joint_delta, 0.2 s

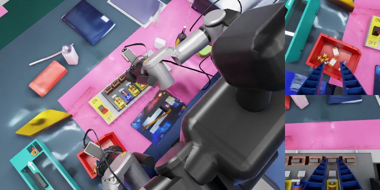R joints -59 -24 74 -92 -18 80 -1, 439 -17 97, 59 -2 -81, -4 -100 0, 21. L joints -22 95 -74 -148 1 66 -20, 241 340 147, 51 14 -85, 28 -96 0, 36. Camera 62 298 1150, 23 -24 -94, -73 -69 0

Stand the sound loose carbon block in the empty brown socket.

R505503502508504494505479 L500500500500500500500501
